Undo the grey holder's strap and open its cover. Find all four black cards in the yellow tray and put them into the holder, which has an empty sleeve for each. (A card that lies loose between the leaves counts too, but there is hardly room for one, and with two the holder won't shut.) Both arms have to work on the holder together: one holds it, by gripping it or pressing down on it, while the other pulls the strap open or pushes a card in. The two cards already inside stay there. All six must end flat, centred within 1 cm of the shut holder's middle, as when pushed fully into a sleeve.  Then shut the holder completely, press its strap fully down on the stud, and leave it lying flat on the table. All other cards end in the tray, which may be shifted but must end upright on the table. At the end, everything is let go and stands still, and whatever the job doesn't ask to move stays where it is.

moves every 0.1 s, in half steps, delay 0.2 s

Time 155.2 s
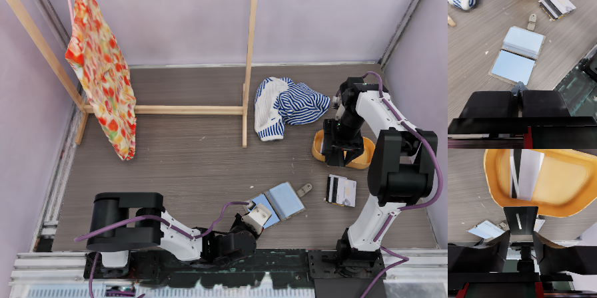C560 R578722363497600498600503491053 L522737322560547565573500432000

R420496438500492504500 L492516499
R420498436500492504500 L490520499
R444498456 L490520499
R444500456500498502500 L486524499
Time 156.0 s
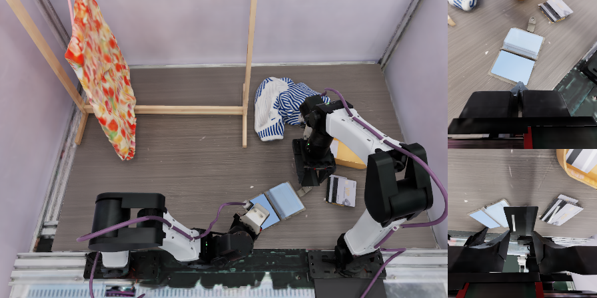C560 R558722348496600493600505505053 L522737322562545565573497432000

R440504462505498507500 L482530498499500512500
R428508453504494504500 L480530498499500512500
R442506462504496504500 L480530498499500512500
R441508466504502504500 L480530498499502512500
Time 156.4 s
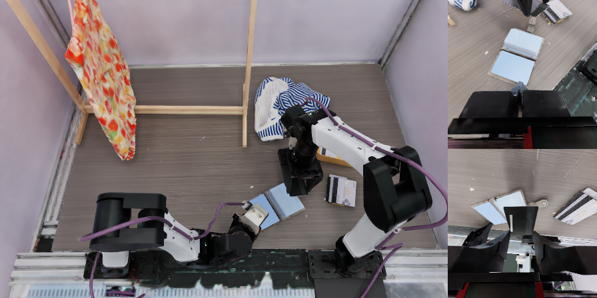C560 R548723342495600491599506512053 L522737322562544565573496432000

R439512466504506504500 L482530498499502514500
R428516457504504502500 L482530498499502514500
R441514464 L482530498499500514500
R443520468502508502500 L482530498499500514500
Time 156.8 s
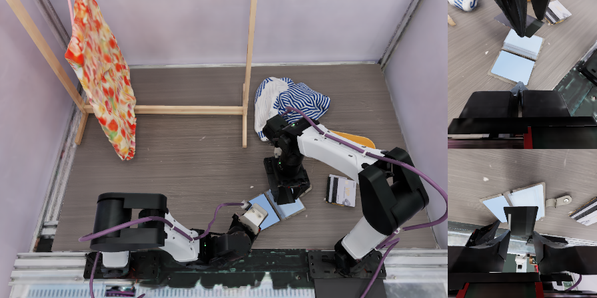C560 R537724335494600492598507517053 L522737322563543565573495432000

R448526475500512500500 L482530498499502514500
R446530473500510500500 L482530498499502514500
R446528473502508500500 L482530498499502514500
R459520484504508500500 L482530498499502514500
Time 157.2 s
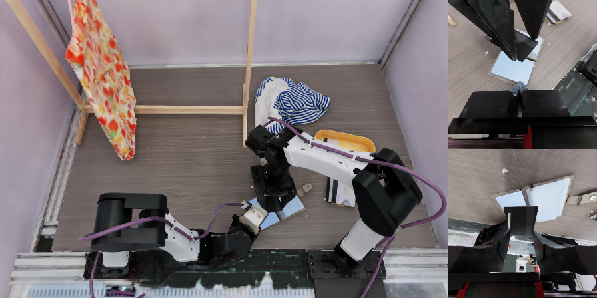C560 R529727330494599491598508517053 L522737322563543565574495432000

R477524494504510500500 L480530496499502514500
R490528499502508500500 L480530496499502514500
R496530502502506500500 L480530496498502516500
R500530500 L480530496498502516500
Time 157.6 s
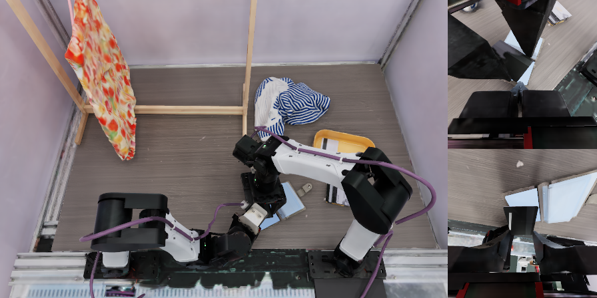C560 R524729328493599492598508516053 L522737322563543565574495432000

R506524503 L480530496498502516500
R512520505 L480530496498502516500
R516516506 L482530496499502514500
R519516506 L482528496499502514500
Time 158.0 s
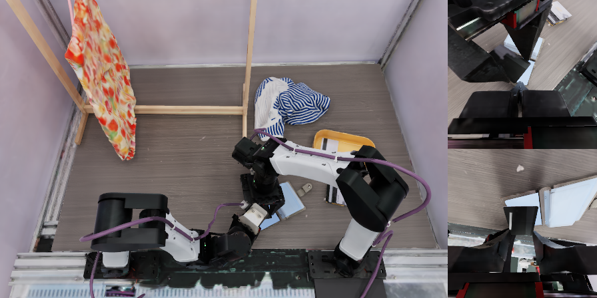C560 R524732328493599492598508516053 L522737322563543565574495432000

R518514506 L482528496499502514500
R512510505 L480530496498502516500
R508508503 L482530496498502516500
R508506503 L482530496498502516500
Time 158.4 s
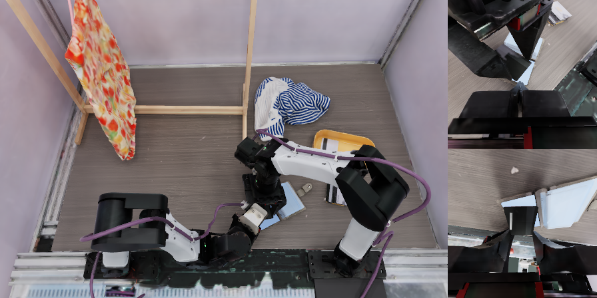C560 R525733329494599492599508515053 L522737322563543565574495433000

R508506503 L482528496499502514500
R508506503 L482528496499502514500
R506506501 L482528496499502514500
R504502500 L482530496498502516500
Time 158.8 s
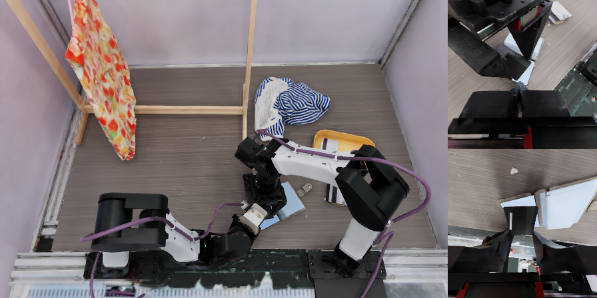C560 R526733329493599492599508515053 L522737322563543565574495433000

L482530496498502516500
R498496502 L480530496498502516500
R498496502 L482528496499502514500
R500496502 L482528496499502514500
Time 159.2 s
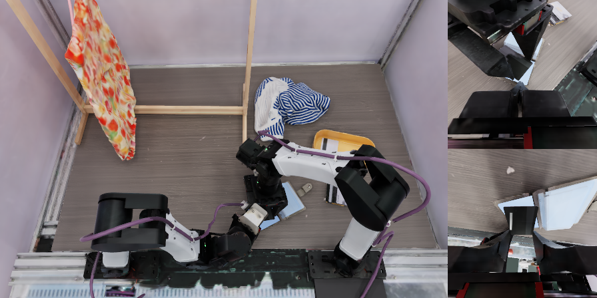C560 R526734329494599492599507515053 L522737322562543565574495433000

R500496502 L482528496499502514500
R500496502 L482530496498502516500
L482530496498502516500
L480530496498502516500
L482528496499502514500
L482528496499502514500
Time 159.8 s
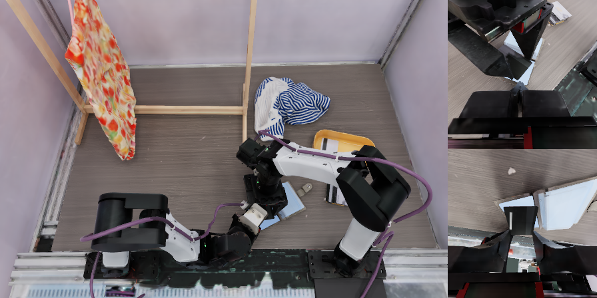C560 R526734329493599492599508515053 L522737322562543565574495433000

R504502502 L482528496499502514500
R508502503 L480530496498502516500
R510504505 L480530496498502516500
R512504503 L482530496498502516500
R512504503 L482528496499502514500
R512504503 L482528496499502514500
R508504503 L482528496499502514500
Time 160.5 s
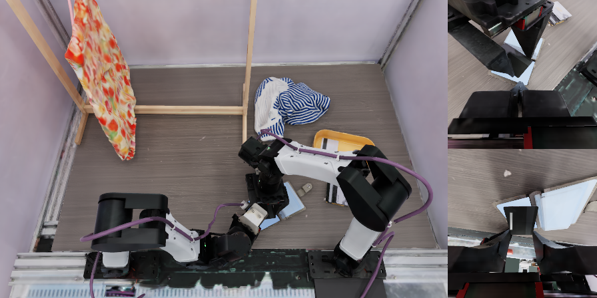C560 R527734330493599492599508514053 L522737322562543565574495433000

R504504502 L482530496498502516500
L482530496498502516500
L482530496498502516500
L482528496499502514500
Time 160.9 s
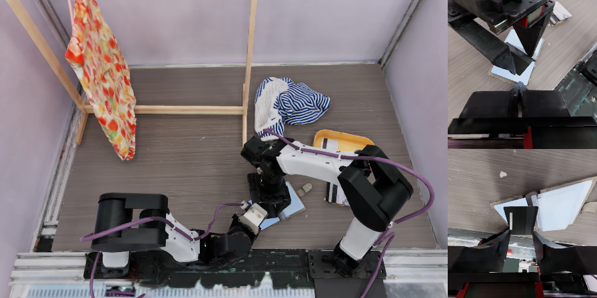C560 R528734330493599492599508514053 L522737322562543565574495433000

L482528496499502514500
L482528496499502514500
L482530496498502516500
L482530496498502516500
L482530496498502516500
L482528496499502514500
L482528496499502514500
L482528496499502514500
L480530496498502516500
R502504500 L482530496498502516500
R502508500 L482530496498502516500
R502510500 L482528496497502514500
R500512500 L482528496497502514500
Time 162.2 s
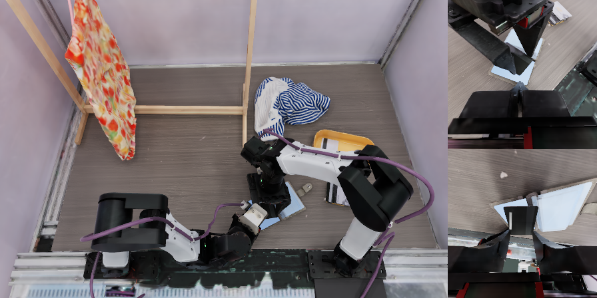C560 R529735330493599493599508515053 L522737322562543565574495433000

R500510502 L482528496499502514500
R500508502 L482528496499502514500
R504506502 L482528496499502514500
R510506505 L482530496498502516500
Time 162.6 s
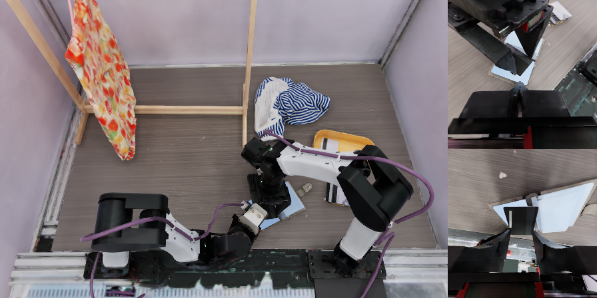C560 R529736330492599493599508515053 L522737322562543565574495433000

R516506506 L480530496498502516500
R517506508 L482530496498502516500
R517504508 L482528496499502514500
R512502505 L482528496499502514500
